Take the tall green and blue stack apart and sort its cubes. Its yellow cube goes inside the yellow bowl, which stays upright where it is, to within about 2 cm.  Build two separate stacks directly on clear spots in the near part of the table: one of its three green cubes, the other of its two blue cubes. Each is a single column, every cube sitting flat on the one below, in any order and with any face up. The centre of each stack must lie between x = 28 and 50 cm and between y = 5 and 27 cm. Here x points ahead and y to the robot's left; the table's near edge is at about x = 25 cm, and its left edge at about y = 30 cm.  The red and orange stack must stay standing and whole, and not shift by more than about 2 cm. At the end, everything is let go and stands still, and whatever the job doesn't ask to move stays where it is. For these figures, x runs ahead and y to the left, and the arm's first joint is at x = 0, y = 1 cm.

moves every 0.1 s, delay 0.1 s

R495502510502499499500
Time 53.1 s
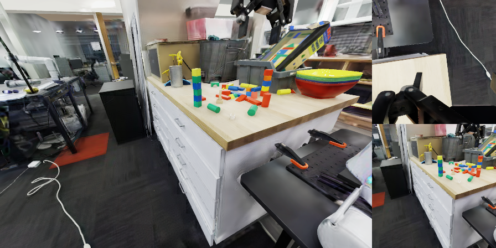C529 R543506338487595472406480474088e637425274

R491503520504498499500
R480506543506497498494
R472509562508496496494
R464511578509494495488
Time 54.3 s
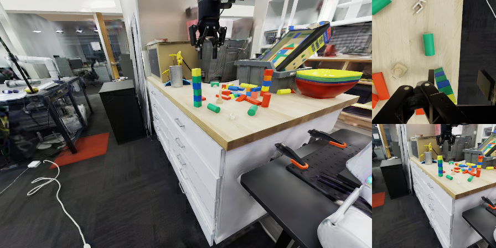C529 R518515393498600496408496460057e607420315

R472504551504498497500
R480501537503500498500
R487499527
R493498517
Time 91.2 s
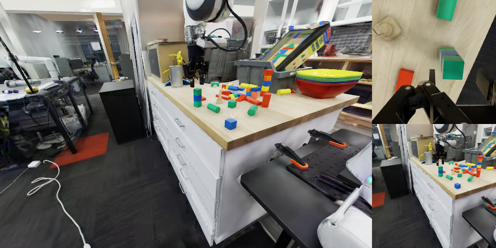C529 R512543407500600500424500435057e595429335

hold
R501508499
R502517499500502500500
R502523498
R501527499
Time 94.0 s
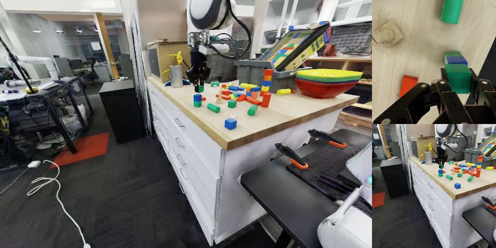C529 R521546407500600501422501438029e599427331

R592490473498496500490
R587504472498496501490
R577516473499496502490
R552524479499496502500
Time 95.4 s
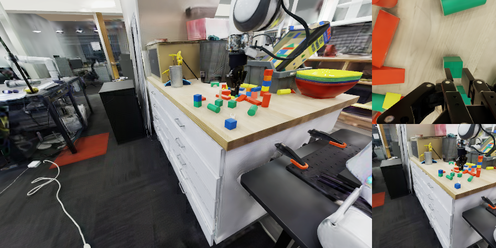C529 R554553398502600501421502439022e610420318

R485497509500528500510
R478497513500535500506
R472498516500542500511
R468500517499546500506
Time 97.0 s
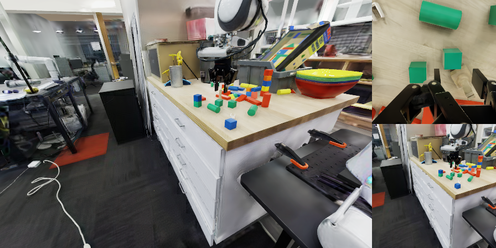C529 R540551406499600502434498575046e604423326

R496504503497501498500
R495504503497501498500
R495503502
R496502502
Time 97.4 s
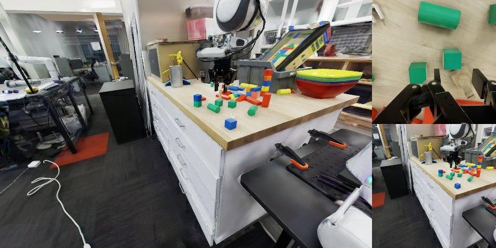C529 R539551406500600500435500576046e604423327

R498501501
hold
hold
hold
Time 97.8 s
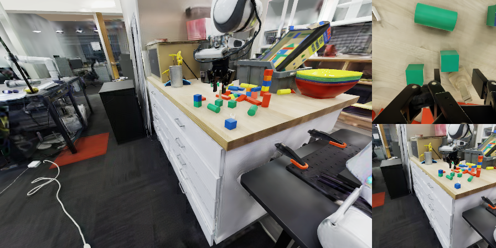C529 R538552407501600499435501576046e602424328

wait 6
R500507497501498501500
R499515496501497501500
R498526495501496501500
R496535496501496501500
R496536498501497502500
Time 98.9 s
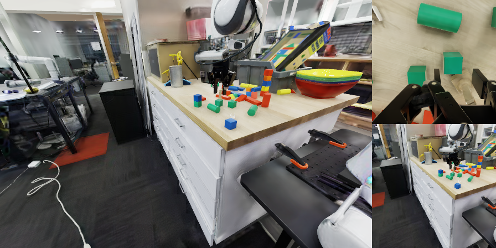C529 R539555405501600499434501575046e602425329

R496535500
R497527502
R497519503
R497512504
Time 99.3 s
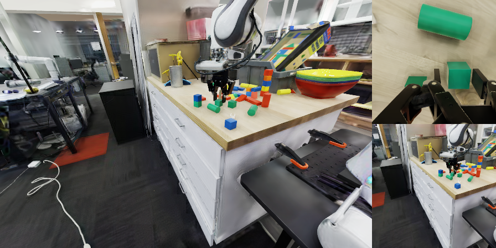C529 R538563404501600499433502574046e600427333

R497507504
R497505504
R497505503
R497505503501499501474
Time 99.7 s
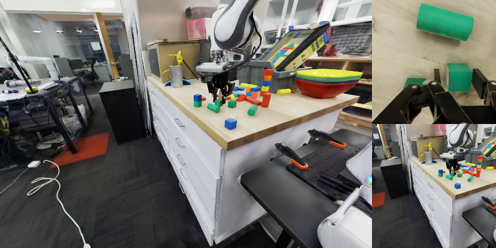C529 R538564404501600499433501574046e599427333

R498505502501499501474
R499505501501499501478
R500503501500500500488
R501503500500500500491
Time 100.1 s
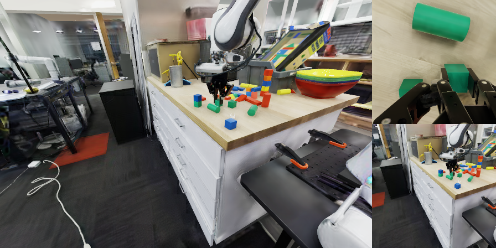C529 R537564405500600500433500574028e599427333

R501503500500500500491
R501503500500500500491
R501503500
R501503500
R501503500
R501503500
R501491500
R501479500
R505462498
R509445496
R526448487
R541457479
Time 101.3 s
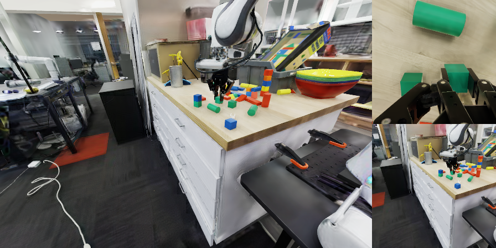C529 R540556406500600502433499574028e603424328

R545477475
R543493474
R529501478
R515503485
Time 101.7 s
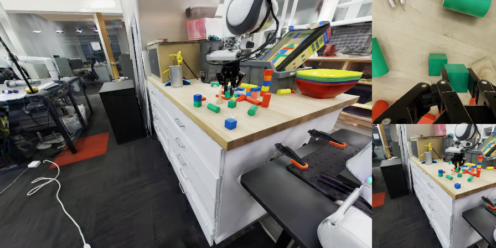C529 R551555401502600501433500574028e607422322

R506499491
R501495495
R500492497
R499491498
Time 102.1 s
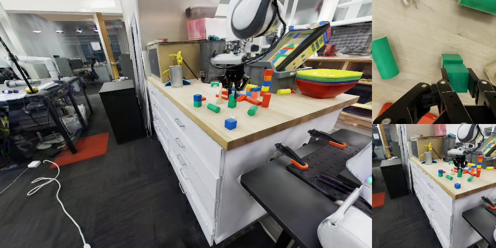C529 R552557399502600501433501574028e608421322

R499491498
R499491498
R500491498
R501492498
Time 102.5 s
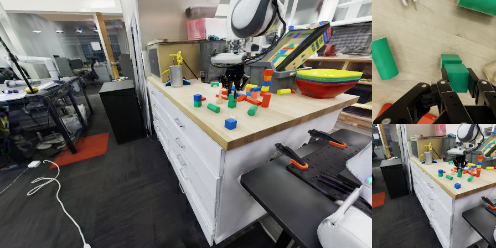C529 R552556400500600501433499574028e608421321

R501495497
R501498496
R501500496
R501501497
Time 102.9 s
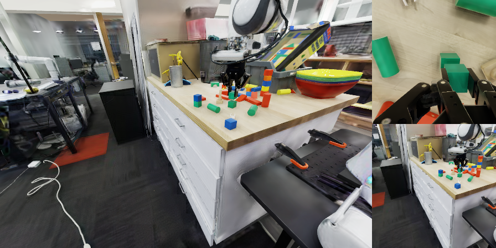C529 R552554399499600501432499574028e609421320

hold
hold
hold
hold
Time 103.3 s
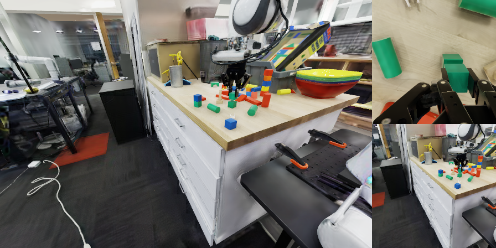C529 R552554398500600500432499574028e609421320

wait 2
R499500501
R499500501
R499500501
R498504501
R498508501
R498509501
R498511501
R498510502
R497508502
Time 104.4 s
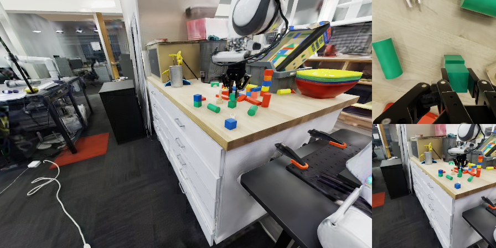C529 R553556398500600499432501574028e609421320

R497506503
R497505504
R497505504
R497505504
R497505504
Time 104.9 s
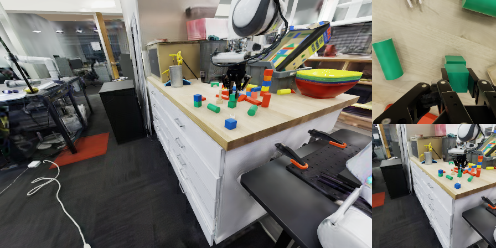C529 R552556398500600500432500574028e608421321

R497504503
R498503502
hold
R499500501500501500529
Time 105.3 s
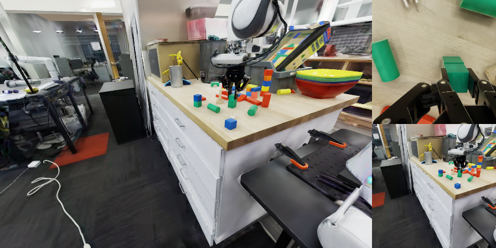C529 R552557399499600500432499574029e608421321

R500500500500501499529
R500500500500501499527
R500500500500501499517
R500499500500501499507
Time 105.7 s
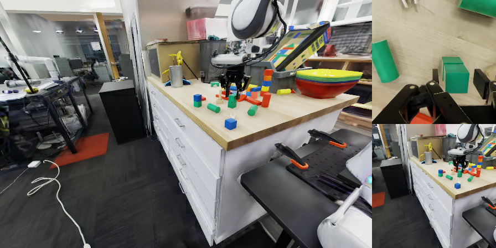C529 R552557399499600500433500574057e608421322

hold
hold
hold
hold
